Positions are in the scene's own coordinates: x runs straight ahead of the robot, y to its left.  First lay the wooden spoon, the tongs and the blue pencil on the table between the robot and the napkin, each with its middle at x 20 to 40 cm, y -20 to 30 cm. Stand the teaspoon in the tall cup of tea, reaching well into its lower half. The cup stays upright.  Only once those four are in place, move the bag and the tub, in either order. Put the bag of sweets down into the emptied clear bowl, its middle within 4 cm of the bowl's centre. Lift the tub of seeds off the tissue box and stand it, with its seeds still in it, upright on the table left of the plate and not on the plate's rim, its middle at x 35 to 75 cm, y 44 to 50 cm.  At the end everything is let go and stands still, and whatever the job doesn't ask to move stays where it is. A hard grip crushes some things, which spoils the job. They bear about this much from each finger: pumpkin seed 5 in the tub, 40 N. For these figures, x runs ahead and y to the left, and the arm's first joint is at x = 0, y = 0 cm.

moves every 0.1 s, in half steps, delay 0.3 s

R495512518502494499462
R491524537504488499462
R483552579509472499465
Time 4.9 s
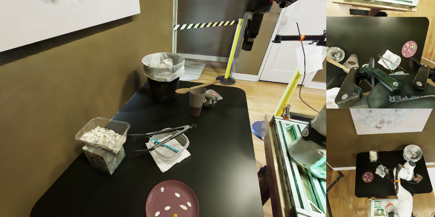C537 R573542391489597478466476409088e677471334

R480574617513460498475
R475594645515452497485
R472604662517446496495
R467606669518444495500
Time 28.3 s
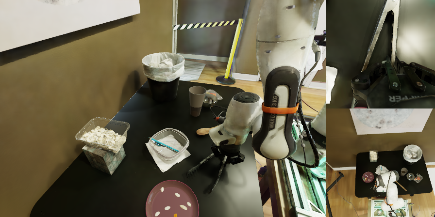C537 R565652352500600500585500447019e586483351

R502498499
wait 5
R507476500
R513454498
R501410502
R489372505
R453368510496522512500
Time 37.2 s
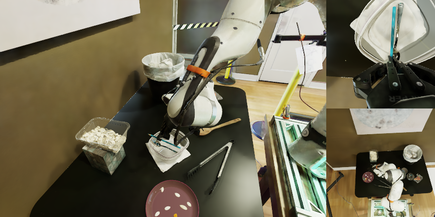C537 R493630373454589504491500400006e584491369

R603406505499490481494e624418448
R647432521500484476494
R681458532503476472494
R695470532503472472494
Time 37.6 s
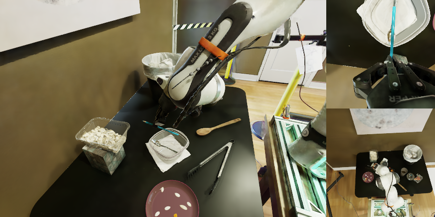C537 R491609372457590503494501400006e595476347

R690504521503468472494
R679536507503466472494
R650580505503466476494
R623614511504466478494
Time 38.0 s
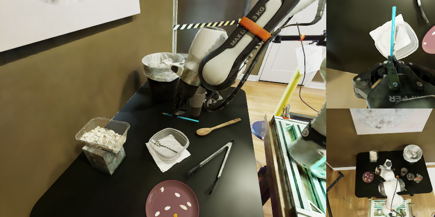C537 R515603379471596501505503400006e613467347

R606636525507466478494
R593650538511468481494
R572664550514468481494
R558674557515470480494
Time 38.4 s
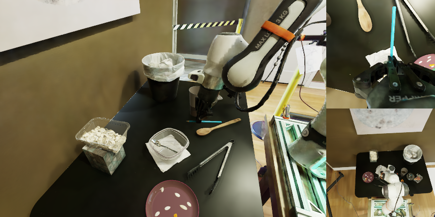C537 R539613377485599495518498402006e620465350

R539662551512474482494
R522650543509478484494
R510618525506484491494
R503592512505488497494
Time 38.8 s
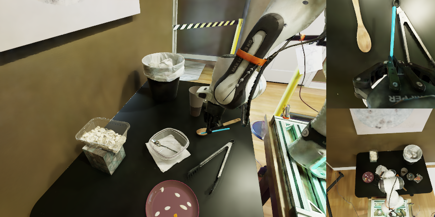C537 R553633381495600496530498405006e603471350

R497560507504492499494
R490536507504494502494
R487522509504494502494e484520526
R485516510503494505494
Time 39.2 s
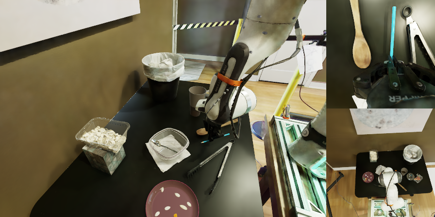C537 R558648383501600498536498407006e589481355

R489514512502496503494
R492514513e489514519
R493516512
R490514510503496501494
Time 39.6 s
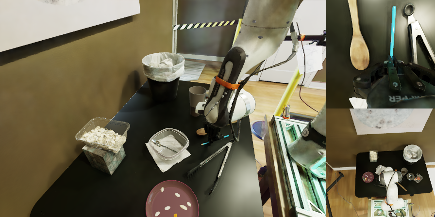C537 R557650382501600498537498407006e587483357

R492512506
R495506503
hold
hold
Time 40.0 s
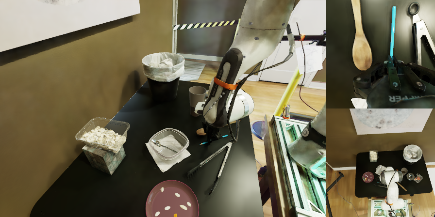C537 R557651384500600499538499407006e586485359

hold
hold
R500498500501498502540
R500498500501500502540
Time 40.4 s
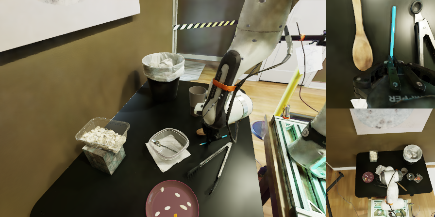C537 R556652384501600499538499407006e585485359

R502498499500500500538
R503498498500502500528
R503498498500500500519
R503498498500500500510
